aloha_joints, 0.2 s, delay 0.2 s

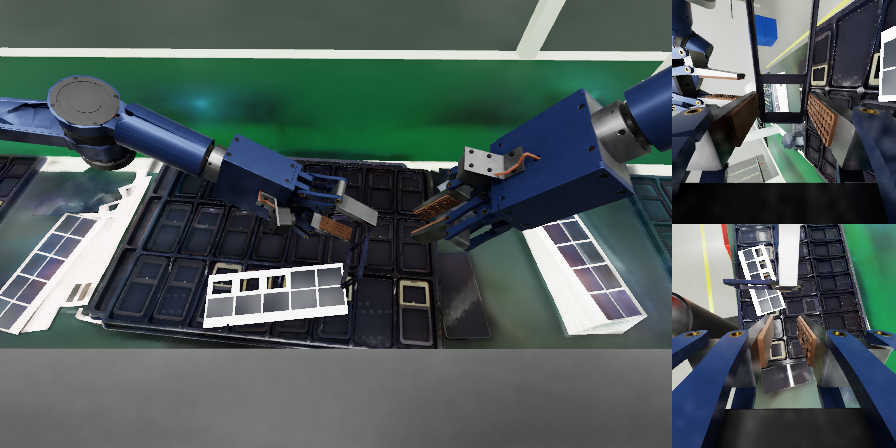R joints -141 -20 131 -57 59 5, 228 -101 218, 15 51 -85, 98 -22 4, 25. L joints 7 33 -119 21 -24 -10, 250 -23 178, -18 -88 -44, 8 43 -90, 48. Torso joints 46. Base. Head 0 57. Camera 22 2 533, 55 1 -84, 0 -100 -1
[0.115, 0.579, -2.076, 0.364, -0.425, -0.166, 0.63, -2.457, -0.356, 2.280, -0.993, 1.030, 0.084, 0.33, 0.046, 0.000, 0.000, 0.000, 0.000, 1.001]

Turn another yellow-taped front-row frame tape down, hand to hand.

[-0.071, 0.665, -2.051, 0.854, -0.476, -0.804, 0.57, -2.445, -0.498, 2.175, -0.959, 1.179, 0.066, 0.35, 0.046, 0.000, 0.000, 0.000, 0.000, 1.001]
